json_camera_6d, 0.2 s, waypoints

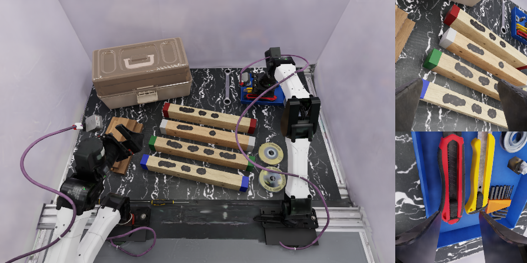R 308 -190 1120, -18 21 96, 3 -98 22, 47. L -223 26 794, 16 -61 78, 85 -32 -43, 91. Camera 947, -2 -51 -86
{"right": {"position": [0.308, -0.190, 1.120], "rotation": [-0.984, -0.068, -0.167, 0.031, -0.976, 0.215], "gripper": 0.047}, "left": {"position": [-0.223, 0.026, 0.794], "rotation": [-0.511, -0.722, -0.466, 0.845, -0.323, -0.426], "gripper": 0.091}}

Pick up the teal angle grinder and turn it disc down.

{"right": {"position": [0.315, -0.201, 1.069], "rotation": [-0.975, -0.145, -0.169, 0.123, -0.983, 0.134], "gripper": 0.087}, "left": {"position": [-0.223, 0.026, 0.794], "rotation": [-0.511, -0.722, -0.467, 0.845, -0.323, -0.426], "gripper": 0.091}}
